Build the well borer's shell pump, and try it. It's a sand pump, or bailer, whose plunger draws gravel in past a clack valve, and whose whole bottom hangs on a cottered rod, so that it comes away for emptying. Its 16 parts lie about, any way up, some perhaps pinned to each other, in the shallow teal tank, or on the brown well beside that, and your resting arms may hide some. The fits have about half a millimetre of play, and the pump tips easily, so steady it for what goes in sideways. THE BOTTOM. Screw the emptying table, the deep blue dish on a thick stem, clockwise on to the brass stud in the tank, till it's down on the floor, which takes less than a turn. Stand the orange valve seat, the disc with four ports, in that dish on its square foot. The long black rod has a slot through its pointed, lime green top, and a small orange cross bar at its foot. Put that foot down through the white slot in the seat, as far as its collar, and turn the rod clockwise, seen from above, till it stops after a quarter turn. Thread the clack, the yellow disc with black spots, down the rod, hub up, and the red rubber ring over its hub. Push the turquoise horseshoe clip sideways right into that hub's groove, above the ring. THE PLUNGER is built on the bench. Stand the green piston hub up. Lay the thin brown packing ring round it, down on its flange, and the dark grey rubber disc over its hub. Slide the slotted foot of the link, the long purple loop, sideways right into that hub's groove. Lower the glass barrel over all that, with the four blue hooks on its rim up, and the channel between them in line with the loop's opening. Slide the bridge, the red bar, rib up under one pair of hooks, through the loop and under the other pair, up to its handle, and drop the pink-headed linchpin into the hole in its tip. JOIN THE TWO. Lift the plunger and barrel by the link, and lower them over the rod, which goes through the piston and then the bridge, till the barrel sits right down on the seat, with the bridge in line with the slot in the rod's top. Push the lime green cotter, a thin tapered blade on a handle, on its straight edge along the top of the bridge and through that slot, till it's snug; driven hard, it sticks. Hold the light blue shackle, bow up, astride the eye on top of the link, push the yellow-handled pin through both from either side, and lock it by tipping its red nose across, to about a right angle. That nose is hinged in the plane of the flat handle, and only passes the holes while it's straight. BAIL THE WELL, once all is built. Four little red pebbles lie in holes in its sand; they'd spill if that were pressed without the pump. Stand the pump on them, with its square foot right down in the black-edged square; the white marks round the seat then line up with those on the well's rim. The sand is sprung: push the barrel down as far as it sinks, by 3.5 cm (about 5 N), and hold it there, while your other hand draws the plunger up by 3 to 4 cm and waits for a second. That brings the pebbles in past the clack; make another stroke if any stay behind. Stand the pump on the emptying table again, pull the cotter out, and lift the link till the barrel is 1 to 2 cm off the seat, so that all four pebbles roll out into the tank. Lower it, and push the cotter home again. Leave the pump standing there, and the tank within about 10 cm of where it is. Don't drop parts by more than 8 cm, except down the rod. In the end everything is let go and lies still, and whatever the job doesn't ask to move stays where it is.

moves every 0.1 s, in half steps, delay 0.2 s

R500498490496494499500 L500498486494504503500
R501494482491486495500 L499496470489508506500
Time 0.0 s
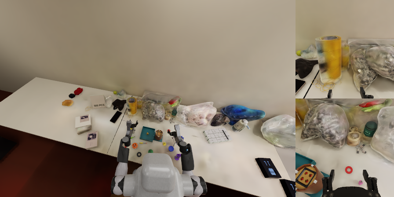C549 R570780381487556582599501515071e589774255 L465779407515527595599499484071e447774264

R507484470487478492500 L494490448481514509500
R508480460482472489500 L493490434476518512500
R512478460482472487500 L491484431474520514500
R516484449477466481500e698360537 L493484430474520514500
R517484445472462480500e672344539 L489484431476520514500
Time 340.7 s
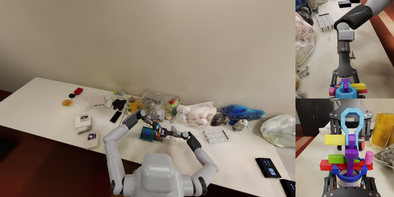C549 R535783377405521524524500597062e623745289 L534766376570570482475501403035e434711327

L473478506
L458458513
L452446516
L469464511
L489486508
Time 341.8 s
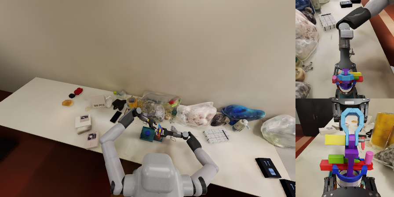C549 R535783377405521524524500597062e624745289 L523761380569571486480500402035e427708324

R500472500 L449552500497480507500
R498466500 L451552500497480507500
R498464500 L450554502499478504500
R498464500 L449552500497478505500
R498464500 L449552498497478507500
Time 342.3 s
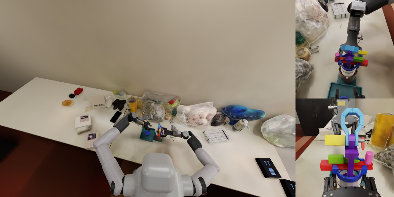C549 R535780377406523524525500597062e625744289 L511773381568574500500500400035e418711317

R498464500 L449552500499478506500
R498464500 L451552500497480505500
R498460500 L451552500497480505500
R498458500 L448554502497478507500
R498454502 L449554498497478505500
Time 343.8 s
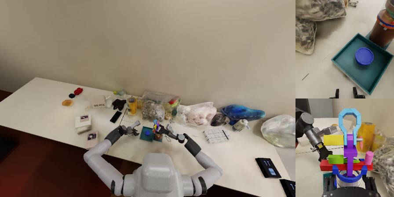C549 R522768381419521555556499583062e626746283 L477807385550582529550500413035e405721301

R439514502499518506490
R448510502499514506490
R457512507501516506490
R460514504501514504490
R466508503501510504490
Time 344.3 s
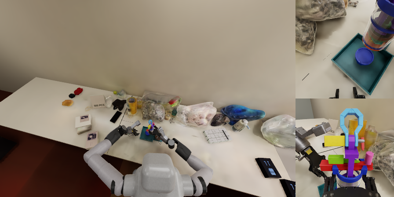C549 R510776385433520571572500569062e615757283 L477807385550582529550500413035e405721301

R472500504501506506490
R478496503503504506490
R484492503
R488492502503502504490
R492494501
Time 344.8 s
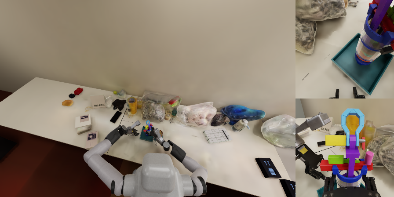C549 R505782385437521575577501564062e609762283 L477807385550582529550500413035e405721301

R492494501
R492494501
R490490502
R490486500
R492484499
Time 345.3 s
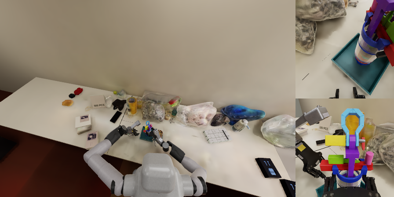C549 R505785386438521576578500563062e607763283 L477807385550582529550500413035e405721301

R494484501
R494480501
R494480501
R494480501
R496486503
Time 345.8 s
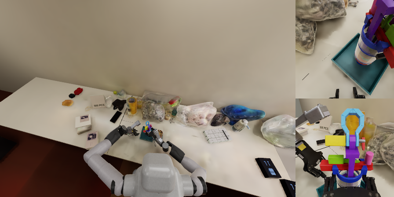C549 R504785385438521575577501563062e607763283 L477807385550582529550500413035e405721301

R499490504
R500494502
hold
hold
hold
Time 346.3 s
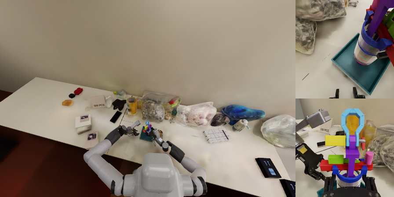C549 R504783386437519576577501564062e607763283 L477807385550582529550500413035e405721301

hold
R502506500498504498490
R504512497495506497490
R499512496495504497490
R497510496
R497512496
R500516498
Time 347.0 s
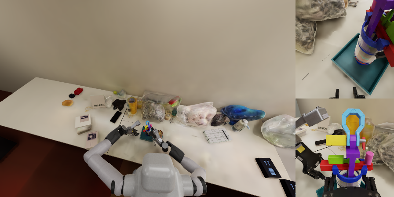C549 R505784386440522577579501561062e606763283 L477807385550582529550500413035e405721301

R499514496
R497510496
R497510496
R499510496
R499510496
R500510498
R500508498
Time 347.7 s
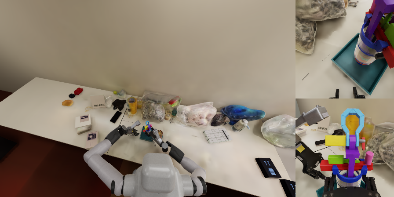C549 R504785386440521577579501561062e606763283 L477807385550582529550500413035e405721301

R500506498
R500506498
R500506498
R500506498
R500504498
R500504500
R500504500
R500504500
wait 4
L503482493500498498486
L506464487501496496486
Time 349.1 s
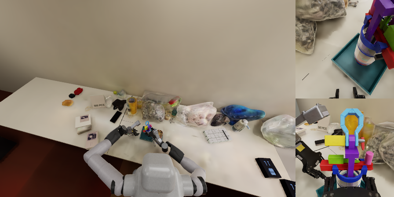C549 R504785386440522577579501561062e606764283 L477807385550582529550500413035e404720300

L513432482505494491491
L518412473506492489500
L522404472508492489500
L524406470508494489500
L534408472508492489500
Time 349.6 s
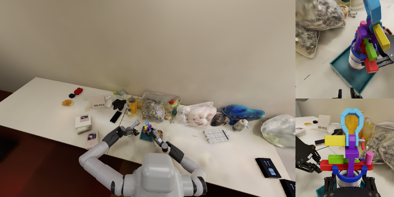C549 R504785386440522577579501561062e606764283 L480791379553577535556499417022e399717294

L543410475510492488500
L554414481514494488500
L555416489518492485500e495508483
L535450492513496490500e498510490
L513486492
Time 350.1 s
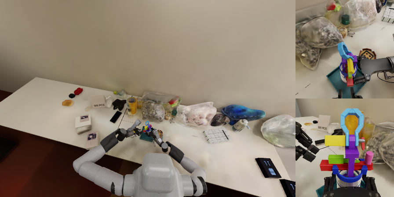C549 R504785386440522577579501561062e606764283 L491769374558566548562502422022e396714287

hold
hold
hold
L502502500505500493500
L502504502510500488500
L499514496513502482500
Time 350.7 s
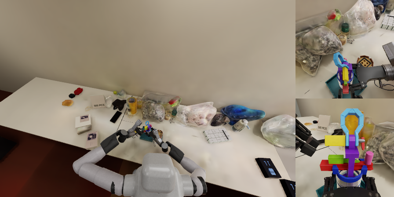C549 R504785386440522577579501561062e606764283 L493766374560562550563502422022e395715285

L499516496518502475500
L493524497520500472500
L495526497520500472500
L495528497518500473500
L497526496518500473500
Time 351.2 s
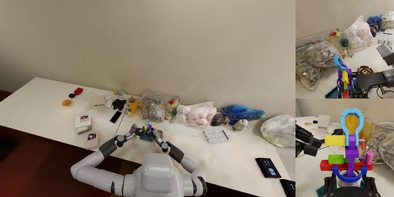C549 R504785386440522577579501561062e606764283 L493767374572536559562503422022e394717280

L499524496520500474500
L500524498520502474500
L500522498510500484500
L500518500
hold
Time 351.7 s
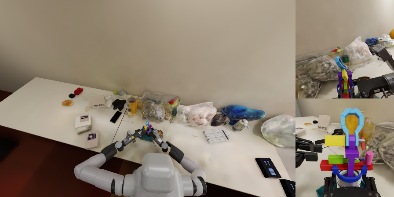C549 R504785386440522577579501561062e606764283 L493771374578509562562503422022e396724281

hold
hold
L510504511498500500500
L522508521496500499500
L528506526
L528506524
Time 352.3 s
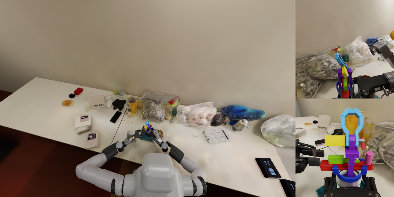C549 R504785386440522577579501561062e606764283 L495773376578510562562501422022e397726283

L519504519
L514502514
L508500509500500500479
L503498504500502500479
L498498502500500502490
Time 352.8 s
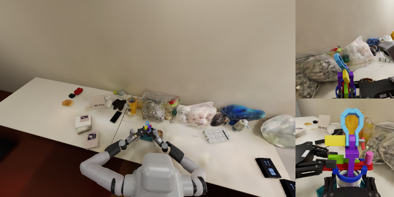C549 R504785386440522577579501561062e606764283 L500774379578510562562500422011e400729287

L500498502500500502491
L500498502500500500491
L500498502500500500491
L489498492
L479498485
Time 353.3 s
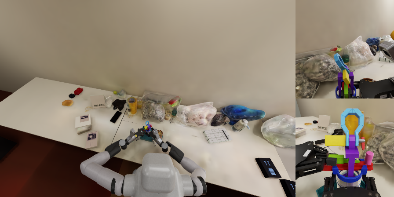C549 R504785386440522577579501561062e606764283 L500774380578510562562501422010e400729287

L484498488
L486500488
L484500486
L484500486
L486500488
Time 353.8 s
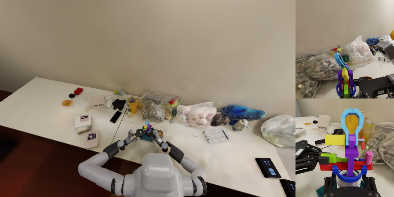C549 R504785386440522577579501561062e606764283 L496773377578510562562501422010e398727284

L488502490
L488502490
L490502487
L492502489
L497504492
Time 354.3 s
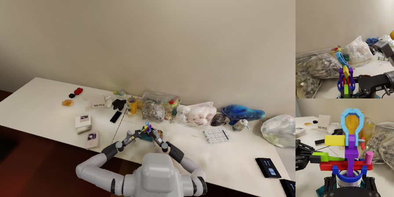C549 R504785386440522577579501561062e606764283 L493773375578510562562501422010e397725282

L501502496
L501502496
hold
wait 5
R502500498500500500514
R502500498500500500510
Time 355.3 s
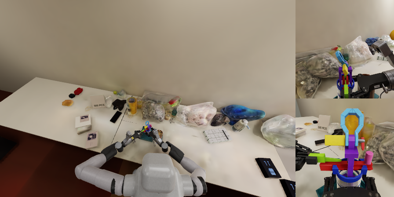C549 R504785386440522577579501561062e606764283 L492773374578510562562501422010e396725281

R502496502502500500507
R501488506
R501490504
R501492504
R500494502
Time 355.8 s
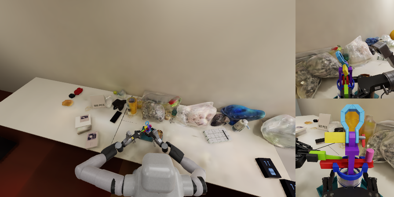C549 R504787385440523577579501562070e607763283 L492773374578510562562501422010e396725281

R511492490
R521490476
R534490458
R538488449
R528492461498500502500
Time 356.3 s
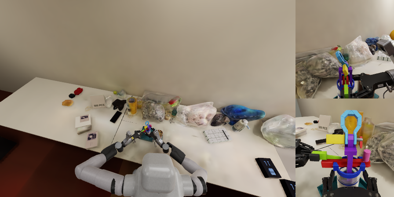C549 R508784381440521577579500562070e610762280 L492773374578510562562501422010e396725281

R520480474507500507460
R519464479514502512460
R514450486521502517463
R505442493528502520483
R502470498516502512494
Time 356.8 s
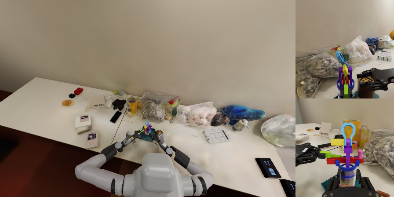C549 R513774375439508579579501561028e616759274 L492773374578510562562501422010e396725281

hold
hold
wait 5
R485500519 L496494499
R469498535 L493486495
R465494536502498498500 L493482493
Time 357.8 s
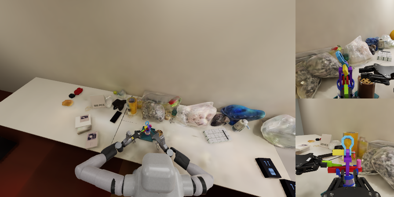C549 R513771376440499580580501560021e615761273 L492773374578510562562501422010e396724281

R470494529 L493478495
R479496522 L493478495500500498491
R484498515 L493478495
R491500506500498500484 L495486497
R494500501500498500485 L498492500
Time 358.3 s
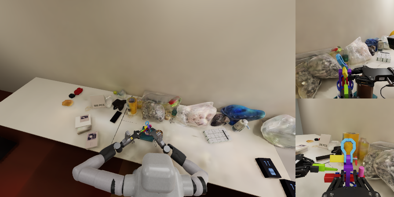C549 R507770383440499580580499560021e609763278 L490769371578510562562500422010e394722278

R496500499500498500492 L500496502
L500496502
L500496502
hold
R498486498
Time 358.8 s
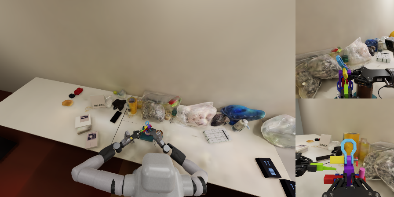C549 R507770383439499579579499561010e609763279 L490768371578510562562500422010e394721278

R498472498
R500460500
R502454502
R502454502
R502458502
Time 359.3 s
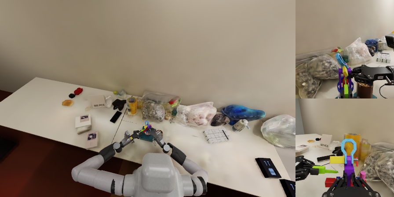C549 R506766382439501579579500561010e610763280 L490768372578510562562500422010e394721278

R503468504
R503476504e495504497
R502478502e495504497
R500476500
R500476500
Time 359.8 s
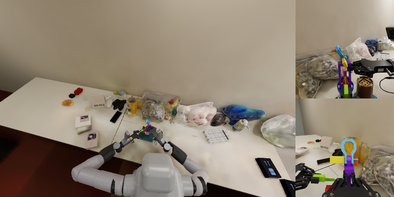C549 R506760383439500579579499561010e610762280 L490768372578510562562500422010e394721278

R502480502
R502480502
R502474502
R502474502
R503478504
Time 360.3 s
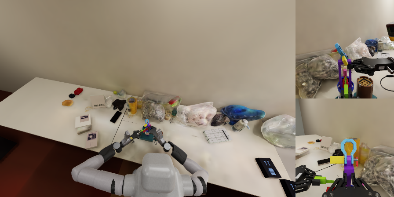C549 R506758382439501579579500561010e610762280 L490768372578510562562500422010e394721278

R503484504
R503484504
R502486502
R502486502
R502488502
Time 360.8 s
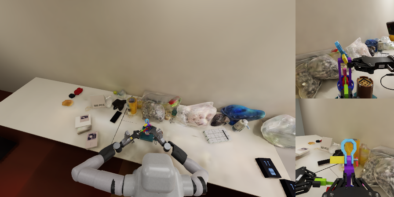C549 R506757383439501579579500561010e610762280 L490768372578510562562500422010e394721278

R500492502
R500496500
hold
hold
hold
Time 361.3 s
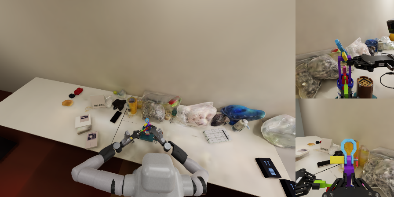C549 R506756383439499579579499561010e610762280 L490768372578510562562500422010e394721278

hold
hold
hold
hold
hold
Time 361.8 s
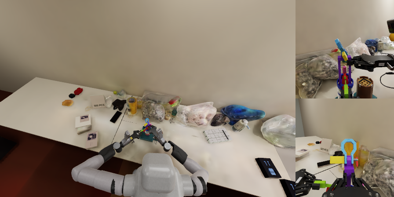C549 R506756383439499579579499561010e610762280 L490768372578510562562500422010e394721278

hold
hold
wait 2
R500510500
R500518500
R500524500
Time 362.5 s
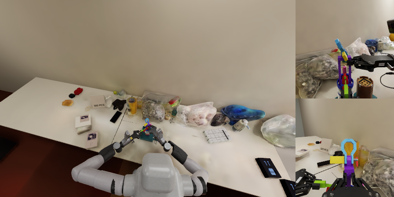C549 R507755383439499579579499561010e610762280 L490768372578510562562500422010e394721278

R498522500
R498520500
R498524498
R498536498
R498546498
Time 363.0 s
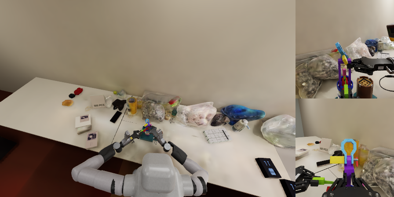C549 R507759383439498579579499561010e610763279 L490768372578510562562500422010e394721278

R498552498
R498552498
R498540498
R498530498
R498518498498500498514
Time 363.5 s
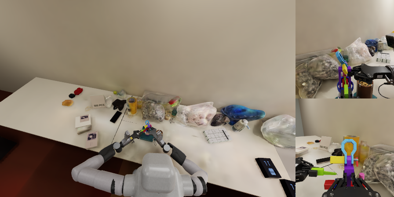C549 R507768383439498579579499561010e609764278 L490768372578510562562500422010e394721278

R497514496498500498511
R498512498498500498508
R498510498
R498510498
R498510498
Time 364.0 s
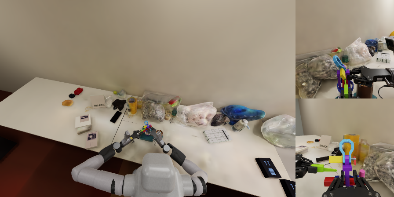C549 R507769383439498579579499561021e608764278 L490768372578510562562500422010e394721278

R510510486
R518508475
R515504479
R516506483
R518504485
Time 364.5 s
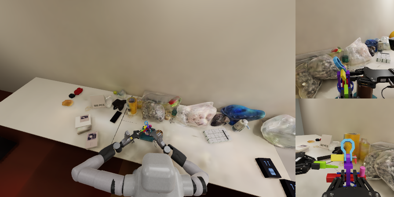C549 R508770379439499579579499561021e610763276 L490768372578510562562500422010e394721278

R518506485
R516504487e509498480
R514504488e507498481
R512506488
R512506488
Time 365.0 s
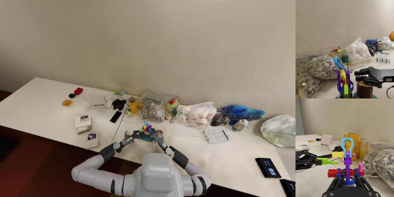C549 R511770376439499579579499561021e613762272 L490768372578510562562500422010e394721278

R513504490
R509504494
R506504499
R504504501
R504504501
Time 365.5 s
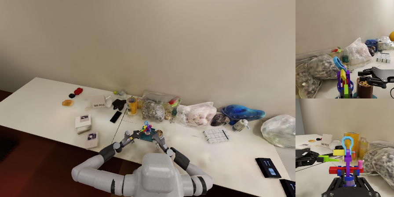C549 R513770374439499579579500561021e615761270 L490768372578510562562500422010e394721278

R502502500
hold
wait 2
R500520500493498495540 L503508504
R500536500489498492540 L507514505
R500534502489498492537 L507518505
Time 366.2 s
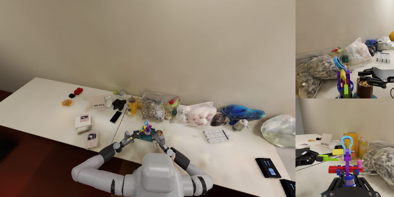C549 R513772374439502579579499561033e615761270 L490768372578510562562500422010e394721278

R498520500493498495518 L504514501
R498516500495498497507 L502512502498498500491
R498520498493498497500 L505510503
R498520498493500495500 L506512501
R498516498493498495500 L504512501
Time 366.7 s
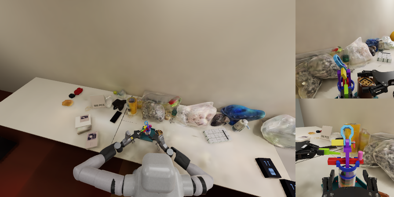C549 R514778374438510578579500562070e616761271 L491770373577510562563500422010e395723279

R496512499493498497500 L502512502
R496512501 L502512502
R496512501495498497500 L502510502500498498491
R496510499 L502508500
L502506498
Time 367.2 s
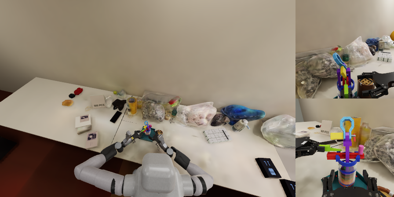C549 R514783374439517577578500562070e616760271 L492772374577510563563500422010e396724280

R498498498 L500504500
R498500498
hold
hold
hold
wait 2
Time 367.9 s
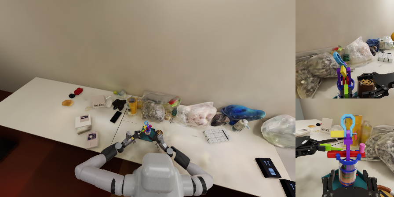C549 R513783374438517577578500563070e615761273 L492773373577510563563499423010e396725281

R486504516 L502502502
R475508530 L505504503
R480502526 L504502501
R481502521 L504502501
R481504523 L504502501498500502491
R481504523 L504504501
R487502518 L504500501
